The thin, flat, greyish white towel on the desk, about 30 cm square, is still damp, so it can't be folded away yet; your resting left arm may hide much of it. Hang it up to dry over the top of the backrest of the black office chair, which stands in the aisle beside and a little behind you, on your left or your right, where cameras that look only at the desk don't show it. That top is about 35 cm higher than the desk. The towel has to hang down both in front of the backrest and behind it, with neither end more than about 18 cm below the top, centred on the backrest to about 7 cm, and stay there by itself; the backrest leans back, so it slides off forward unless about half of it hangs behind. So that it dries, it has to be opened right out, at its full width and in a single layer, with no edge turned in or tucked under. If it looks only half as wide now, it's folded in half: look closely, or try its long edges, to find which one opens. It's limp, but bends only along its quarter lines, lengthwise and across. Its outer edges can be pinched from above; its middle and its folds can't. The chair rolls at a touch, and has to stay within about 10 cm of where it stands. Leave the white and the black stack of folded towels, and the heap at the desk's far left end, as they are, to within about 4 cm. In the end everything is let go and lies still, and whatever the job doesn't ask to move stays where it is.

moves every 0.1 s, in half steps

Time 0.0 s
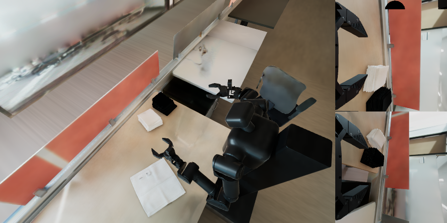C555 R575749483409528530531500595108e684765404 L474781375427524564566501575108e590776284

L509506485489502490491
L519510472476506480491
L520500465472506480484e445490458
L518496466474506481487e434492468
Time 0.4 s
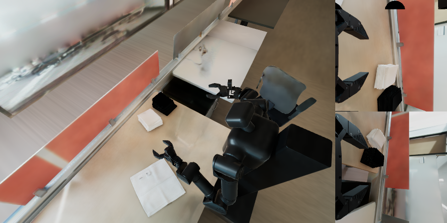C555 R575749483409528530531500595108e684765404 L478785370435545561569502572096e583775280

L517500464472506481483
L517500464474506481488
L516498467474506481483
L514498466473506479488
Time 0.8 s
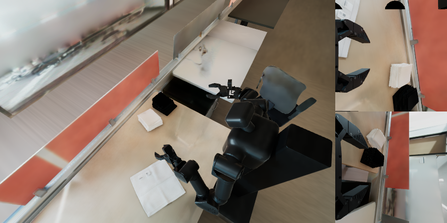C555 R575749483409528530531500595108e684765404 L484787364447565554573504568078e569774279

L514496468473506479483
L511506450468504477488e351402418
L520512439461506471485e350384421
L523512427457506466490e347354413
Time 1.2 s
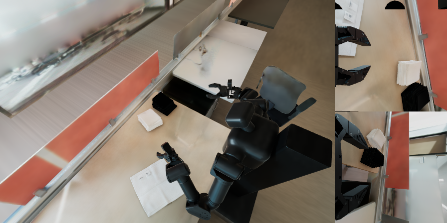C555 R575749483409528530531500595108e684765404 L487790361456576547577504564062e551764271

L525518422454506463489e353330415
L522528414450504460493e365320430
L517540414449502463490e386334458
L511544425456502469493e418380492
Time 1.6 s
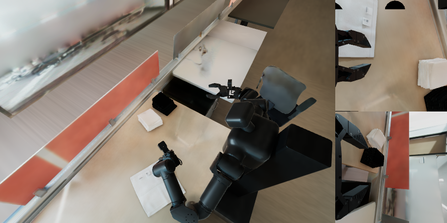C555 R575749483409528530531500595108e684765404 L493795349478594525581503559051e530739261

L514538451468504477490
L513528470478504483493
L510520478481504486495
L506512489490502491500e481482512
